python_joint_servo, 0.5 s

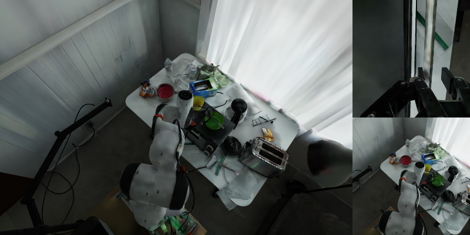R joints 36 -9 -8 -138 -3 130 -61, 414 221 209, -1 0 -100, -100 -4 1, 33. Camera 40 -86 1268, 32 32 -89, 70 -72 0
arm.servo_j([0.627, -0.159, -0.135, -2.412, -0.047, 2.270, -1.070])
arm.gripper.move(0.033)

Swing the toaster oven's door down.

arm.servo_j([0.635, -0.144, -0.142, -2.410, -0.047, 2.287, -1.057])
